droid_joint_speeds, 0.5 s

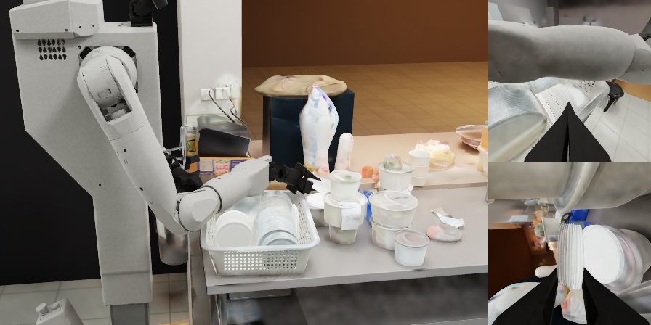R joints -23 -7 50 80 -112 33 -23, 674 129 151, 89 22 -39, -38 -9 -92, 34. L joints -24 47 -43 -131 20 5 -9, 269 -4 190, 65 -72 -26, -72 -68 8, 0. Camera 152 -1744 936, 13 93 -34, 99 -14 0

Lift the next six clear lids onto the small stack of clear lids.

[0.01, 0.02, -0.02, -0.01, 0.03, -0.01, -0.01, 0.68, 0.00, 0.00, 0.00, 0.00, 0.00, 0.00, 0.00, 1.00]
